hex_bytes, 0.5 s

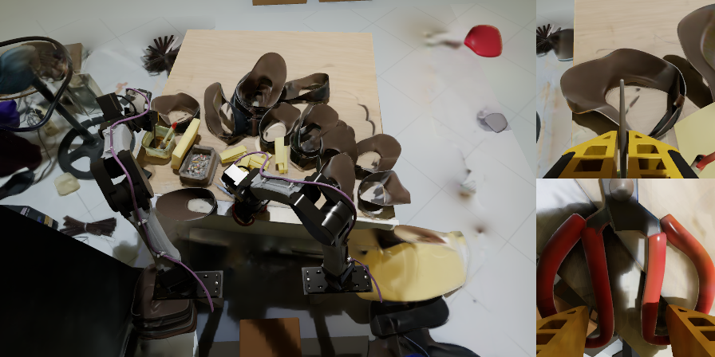R -71 948 378, -8 99 9, 68 -1 73, 55. L -425 829 704, 27 56 78, 95 -3 -31, 4. Camera 963, -2 88 47, 100 2 0

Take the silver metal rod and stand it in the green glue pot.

80080080080080080067F80F81680A800800800FFF
